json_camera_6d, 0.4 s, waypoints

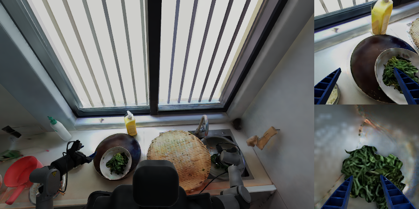R 524 470 1228, 9 36 93, 96 -27 1, 53. L -447 300 947, 31 -15 94, 92 29 -26, 102. Camera 1367, 1 -69 -73
{"right": {"position": [0.524, 0.470, 1.228], "rotation": [-0.256, -0.894, 0.367, 0.963, -0.270, 0.014], "gripper": 0.053}, "left": {"position": [-0.447, 0.300, 0.947], "rotation": [0.231, -0.946, -0.225, 0.924, 0.286, -0.255], "gripper": 0.102}}

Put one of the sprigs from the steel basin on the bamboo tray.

{"right": {"position": [0.524, 0.484, 1.265], "rotation": [-0.276, -0.889, 0.366, 0.958, -0.286, 0.028], "gripper": 0.052}, "left": {"position": [-0.447, 0.300, 0.947], "rotation": [0.231, -0.946, -0.225, 0.924, 0.286, -0.255], "gripper": 0.102}}
